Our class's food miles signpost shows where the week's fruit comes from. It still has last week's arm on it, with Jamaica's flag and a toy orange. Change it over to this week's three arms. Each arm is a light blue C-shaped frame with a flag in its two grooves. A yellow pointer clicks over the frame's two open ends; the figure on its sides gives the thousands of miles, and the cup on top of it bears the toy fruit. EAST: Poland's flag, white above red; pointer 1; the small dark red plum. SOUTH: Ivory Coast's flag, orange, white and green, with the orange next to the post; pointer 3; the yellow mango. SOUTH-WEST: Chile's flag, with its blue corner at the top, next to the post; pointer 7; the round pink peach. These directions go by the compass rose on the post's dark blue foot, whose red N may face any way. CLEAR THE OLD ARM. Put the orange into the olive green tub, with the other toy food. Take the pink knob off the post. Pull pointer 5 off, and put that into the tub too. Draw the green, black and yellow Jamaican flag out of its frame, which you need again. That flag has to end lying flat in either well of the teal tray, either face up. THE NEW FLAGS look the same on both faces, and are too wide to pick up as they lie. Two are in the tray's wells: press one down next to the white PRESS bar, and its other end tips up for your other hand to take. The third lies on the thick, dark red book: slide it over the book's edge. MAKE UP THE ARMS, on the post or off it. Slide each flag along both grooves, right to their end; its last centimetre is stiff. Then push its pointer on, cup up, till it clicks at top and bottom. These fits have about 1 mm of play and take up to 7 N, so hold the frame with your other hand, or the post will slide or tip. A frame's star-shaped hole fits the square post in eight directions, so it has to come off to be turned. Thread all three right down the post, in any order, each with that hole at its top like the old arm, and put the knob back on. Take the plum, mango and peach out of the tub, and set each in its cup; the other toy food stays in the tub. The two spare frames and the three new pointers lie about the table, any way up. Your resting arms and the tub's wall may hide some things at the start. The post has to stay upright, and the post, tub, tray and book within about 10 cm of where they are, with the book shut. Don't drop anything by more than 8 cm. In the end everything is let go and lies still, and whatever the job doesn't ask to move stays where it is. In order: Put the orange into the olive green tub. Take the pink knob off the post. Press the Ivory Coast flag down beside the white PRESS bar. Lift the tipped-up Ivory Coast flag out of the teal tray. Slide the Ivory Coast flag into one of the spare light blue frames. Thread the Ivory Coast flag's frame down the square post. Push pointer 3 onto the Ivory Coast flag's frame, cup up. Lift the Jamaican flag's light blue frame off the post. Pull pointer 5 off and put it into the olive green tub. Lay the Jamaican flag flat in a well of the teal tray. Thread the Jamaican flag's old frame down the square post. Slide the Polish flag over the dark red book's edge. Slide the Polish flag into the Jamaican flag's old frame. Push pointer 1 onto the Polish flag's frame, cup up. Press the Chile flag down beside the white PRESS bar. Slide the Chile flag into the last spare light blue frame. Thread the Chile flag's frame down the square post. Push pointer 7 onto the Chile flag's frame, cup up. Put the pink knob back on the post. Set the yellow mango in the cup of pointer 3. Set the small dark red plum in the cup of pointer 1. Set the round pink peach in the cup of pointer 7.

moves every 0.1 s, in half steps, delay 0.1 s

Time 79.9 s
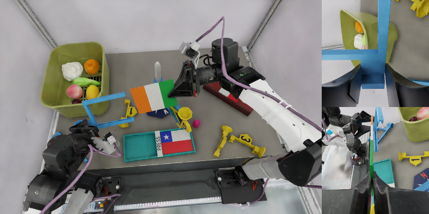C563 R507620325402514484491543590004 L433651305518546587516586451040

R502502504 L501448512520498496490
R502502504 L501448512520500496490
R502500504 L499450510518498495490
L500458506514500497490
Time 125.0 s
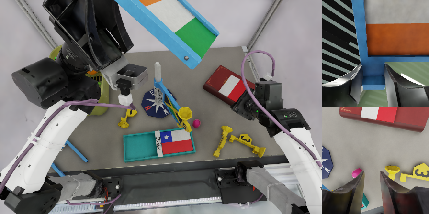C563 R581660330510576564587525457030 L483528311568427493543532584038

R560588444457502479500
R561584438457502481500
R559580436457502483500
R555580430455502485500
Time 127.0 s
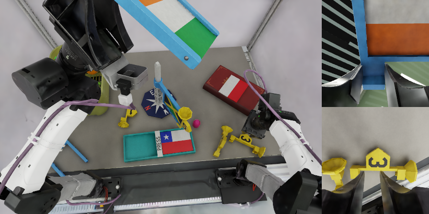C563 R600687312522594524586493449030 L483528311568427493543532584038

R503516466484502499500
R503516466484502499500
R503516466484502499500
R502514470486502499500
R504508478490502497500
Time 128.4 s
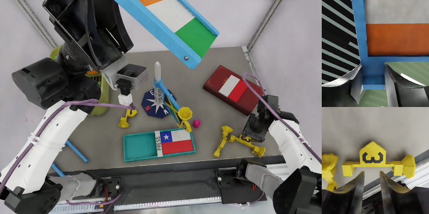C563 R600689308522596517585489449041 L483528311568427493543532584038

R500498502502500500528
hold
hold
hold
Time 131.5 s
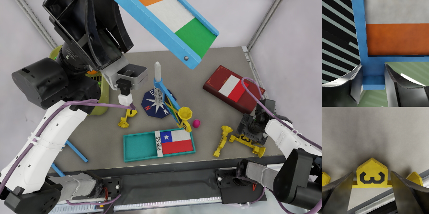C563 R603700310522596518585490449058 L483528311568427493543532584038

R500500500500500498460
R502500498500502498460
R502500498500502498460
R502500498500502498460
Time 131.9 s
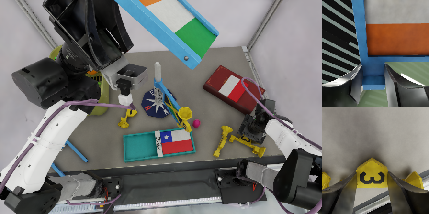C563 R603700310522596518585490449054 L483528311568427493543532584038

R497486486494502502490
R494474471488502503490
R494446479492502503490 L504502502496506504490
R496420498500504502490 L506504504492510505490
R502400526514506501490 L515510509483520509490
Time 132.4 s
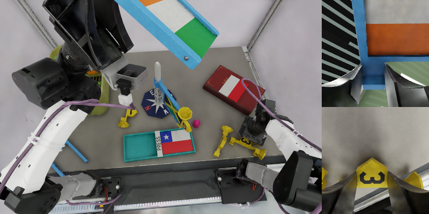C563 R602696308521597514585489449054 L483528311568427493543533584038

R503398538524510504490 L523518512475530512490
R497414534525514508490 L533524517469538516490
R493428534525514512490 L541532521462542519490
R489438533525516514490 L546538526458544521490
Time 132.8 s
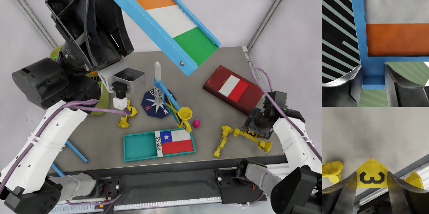C563 R603684313523594525584494446054 L484529311569428492551540576038

R489442539527516514490 L550544530456544523490
R487444545529516516490 L554548532452544524490
R484446549531514516490 L554550534450544524490
R484448555533514519490 L554552534450544524490
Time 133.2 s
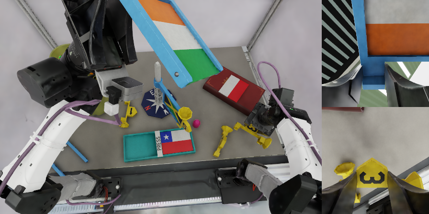C563 R602678318520592534580505440054 L490534313573432491560557555038

R484448559535514519490 L554554534450544524490
R483446565537512519490 L554558532448544524490
R483444569537512519490 L554560532448542524490
R483444571537512521490 L552560528448542524490
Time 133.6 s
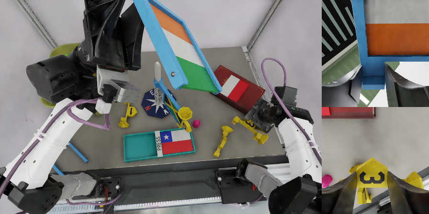C563 R600676322515590540576515437054 L495539315576436491563570534038

R480442573537510521490 L550558526448540524490
R478442573536510523490 L550560526446540524490
R479442571536508523490 L548562524446540524490
R479442571536508525490 L549564522444540524490
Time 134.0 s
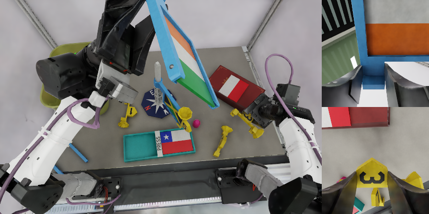C563 R598672328510586550571529436054 L500545318580440491560579508038

R477440570534506525490 L549566522444538524490
R477438570534506525490 L547566520444538524490
R477436568534506525490 L545566517444538524490
R477432566536504527490 L545568515444536524490
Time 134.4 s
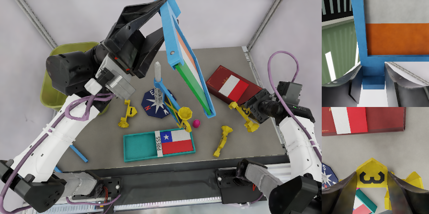C563 R596669334504581558565542436054 L505552319583445491553583482038

R475430564536504527490 L543568513442536524490
R475428564534502527490 L543568511442536524490
R473428562534500527490 L541568509442536522490
R475426560534500527490 L539570509442534522490
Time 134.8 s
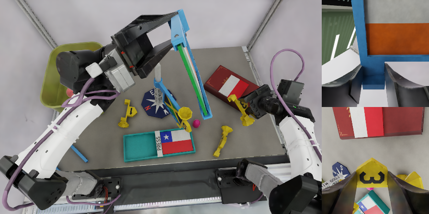C563 R593665339498575566557555439054 L510559320586449491542579456038

R476424558534498525490 L540570507442534524490
R480432549529498518490 L528554504454526519490
R481434545527496518490 L526548502459524517490
R483436541525496516490 L522544500461522515490
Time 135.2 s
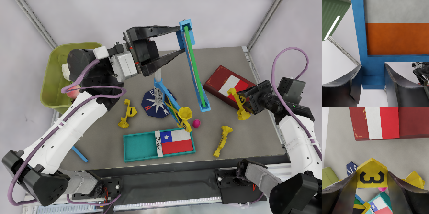C563 R591661344492569572550565443054 L514567321588454492529569434038

R483434541525496516490 L524544500463522515490
R485440535523496512490 L520540502469518514490
R487440533523496512490 L518538501473516514490
R486442531521494510490 L516536499475516512490
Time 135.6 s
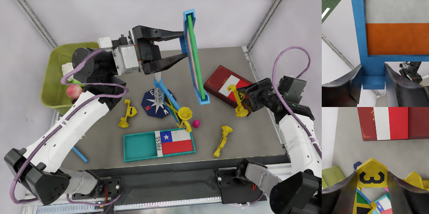C563 R590659346489565575546570446054 L516569321589456491523562425038

R486444531521494510490 L516536499475516512490
R486444531521494510490 L518538499473516512490
R486442531521494512490 L518538499473516514490
R486444529521494510490 L514534499477514512490
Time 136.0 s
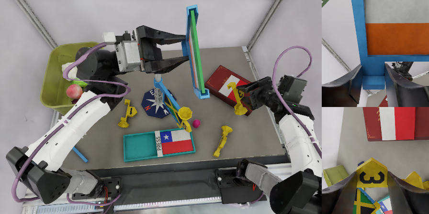C563 R589657348487562577544573448054 L517573321590458491517555418038

R488448525519494507490 L510526499483512511490
R490452521518494505490 L508520499487510507490
R491454519516494503490 L508518499489508507490
R491456517514494503490 L506516500492506505490
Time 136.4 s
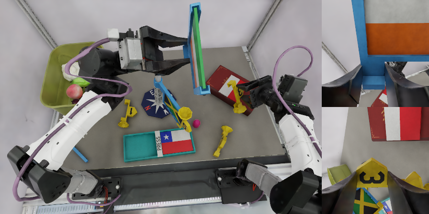C563 R588656349485561578542575450054 L518574320591459491514551415038

R493458517514494503490 L506516498492506505490
R493462517514496501490 L506514500494506506490
R495474512510496501490 L504512500496504504490
R496488506 L502506500
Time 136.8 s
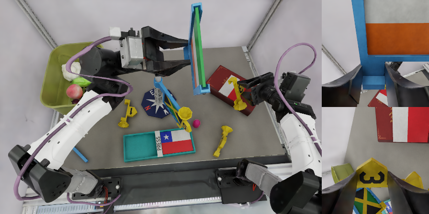C563 R588652351483556581542578455054 L519576320592461490511549413038

R498496502
hold
L498496500
L498496500
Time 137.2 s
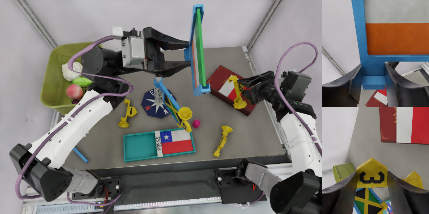C563 R587651351482555582542579456054 L519576320592462490510548413038

L498496500
L498496498
L498496498
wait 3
R494492506504500506490 L506512498488506503490
R489482511507498511490 L512526499473512508490
R483472517511496515490 L518540497461518513490
R478466520513494517490 L524552498452522518490
R476462520515492519490 L528562498446522520490
R476458520517492519490 L530568500442524522490
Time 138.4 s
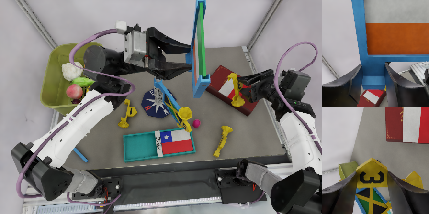C563 R585648353478550583537583459054 L520580319593465489502533406038

R478456520517492519490 L528566498442522522490
R477456518517492519490 L524562496444522522490
R477456516517490519490 L523562494444522522490
R477456516517490517490 L523560492444522522490
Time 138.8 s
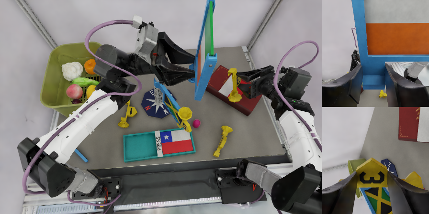C563 R582644356471543586531589466054 L523587319595470489491507401038

R479456514517490517490 L523560492444522522490
R479458512515488517490 L523562492444522522490
R479456510515488517490 L521560490444522522490
R479456510515488517490 L519560487444522522490
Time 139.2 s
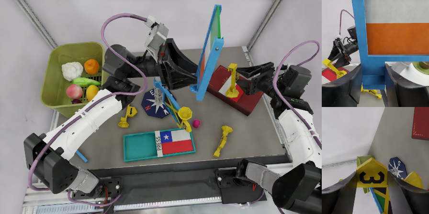C563 R580640358465536587525592472054 L526593318596475488484484403038

R479454508515488515490 L517558485444520522490
R479454508515488515490 L515556485446520522490
R479454506513488515490 L515554485446520520490
R482456505513488515490 L515552485446520520490
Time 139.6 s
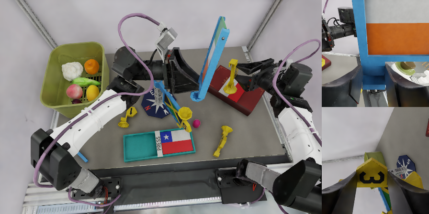C563 R577635360458528586519596478054 L528600317597482486479455413038

R482456503513488515490 L515554485446520522490
R482458503513486513490 L513552483446520522490
R482458501513486513490 L511548481448520522490
R484458501513486513490 L511548481448518522490
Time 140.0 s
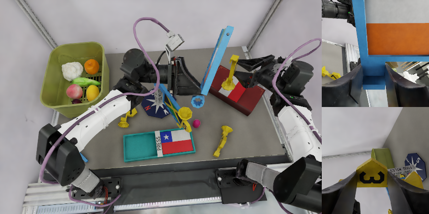C563 R576631361453521586514598483054 L530606316598487483479434428038

R484458499511486513490 L511548481448518522490
R484458499511486511490 L511548481448518522490
R484458497511486511490 L509548481448518522490
R484458495511486511490 L509546481448518522490
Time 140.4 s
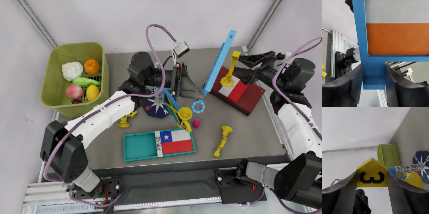C563 R574626361447515583509599488054 L532612314598492480483416448038

R484460495511486511490 L507544481448518522490
R484462495509486509490 L507542481450518522490
R488472495508490507490 L503530482465516515490
R490474495508490507490 L503528482469514514490
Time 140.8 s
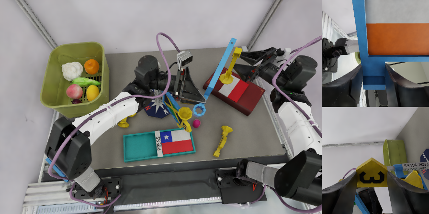C563 R572621361441508580504600493054 L534618313597497477491404474038

R492478495506492504490 L503524482473514512490
R492480495506492504490 L503524482475514512490
R494484498504494502490 L503520484481512509490
R494486496504494502490 L501522486481512509490
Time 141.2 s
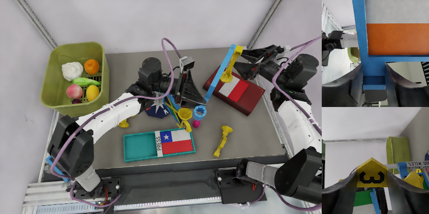C563 R571619361438505579502600495054 L534620312597499475495401486038

R494486498504494502490 L501520486483512509490
R494488498504496502490 L501520486485512507490
R496490500 L501520486487512507490
R496492500502496502490 L501516486490510505490
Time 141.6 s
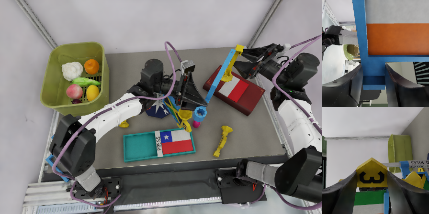C563 R570617361436503577501600497054 L535622312596501473500400496038

R498492500 L499514486494510502490
R500494500 L499510488496510500490
R500496500 L497508490500510500490
L497504490502510498490
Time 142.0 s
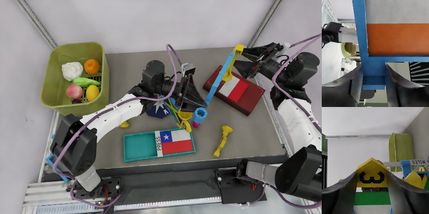C563 R570617361435503576501600497054 L535624312596502473502400501038

L497500490504508496490
L497500490504508496490
L498500494504506496490
L500498496504504496490
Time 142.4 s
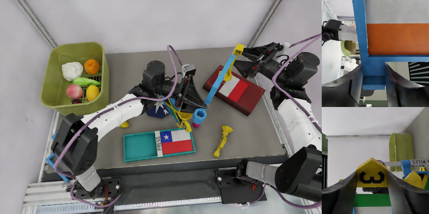C563 R570616361435502576501600498054 L535624311595502469502400500038

hold
L500496500
L500496500
hold
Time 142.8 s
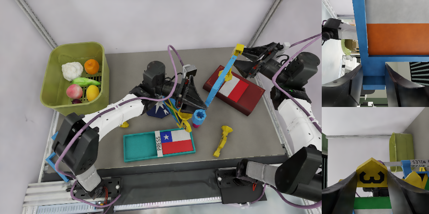C563 R570616361435502576501600498054 L535624310595501468501400499038

hold
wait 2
R500500494500506500490
R499498490502512500490
R497498486502516500490
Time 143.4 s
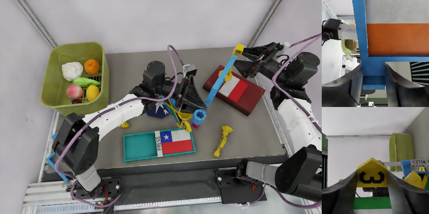C563 R570616361435502576501600498054 L535624310595501468501400499038

R496500480500520500490
R498504480500522500490
R501510484496524502490
R503518488494524504490
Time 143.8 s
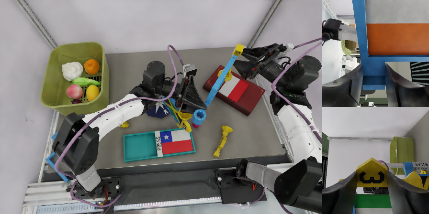C563 R568613357440499580502600502054 L535624310595501468501400499038

R505522490492524503490
R506524494490520503490
R508524499490516501490
R508524503490512501490
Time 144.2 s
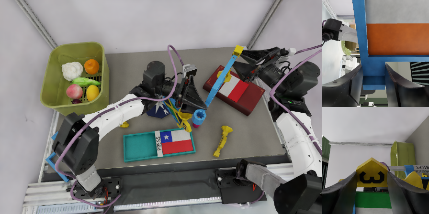C563 R568613355446498584501600503054 L535624310595501468501400499038

R506528502490508501490
R504526500492506501490
R502524500492504501490
R502520498494504502490
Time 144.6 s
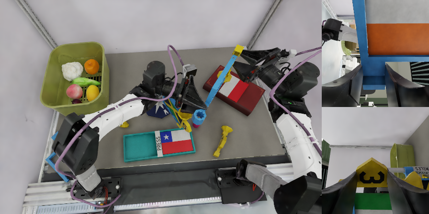C563 R568614356449500586501600500054 L535624310595501468501400499038

R500512498
R500504498
hold
hold
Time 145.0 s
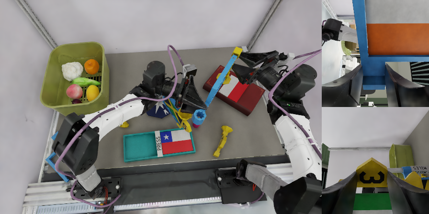C563 R568616356450502587500600498054 L535624310595501468501400499038

hold
R498498494
R497498490500502500490
R493498485
R493498483500504500490
R495500490
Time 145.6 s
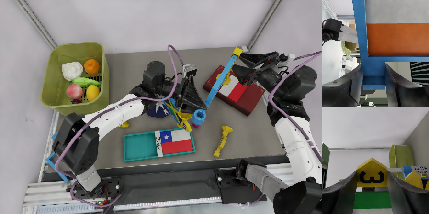C563 R568616354452502588500600498054 L535624310595501468501400499038

R494500494
R496500498
hold
R496498498
